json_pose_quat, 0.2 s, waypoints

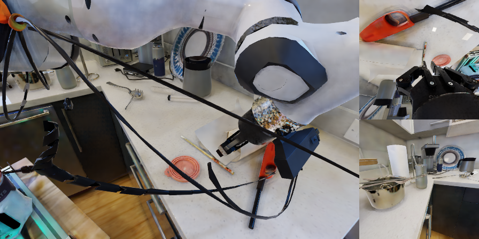R 424 -505 73, 11 49 -86, -96 27 3, 22. Camera 71 -605 410, 68 47 -56, 56 -83 -2
{"arm": {"position": [0.424, -0.505, 0.073], "rotation": [0.198, -0.581, 0.771, 0.168], "gripper": 0.022}}

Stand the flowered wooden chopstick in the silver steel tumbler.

{"arm": {"position": [0.423, -0.519, 0.069], "rotation": [0.217, -0.584, 0.764, 0.167]}}
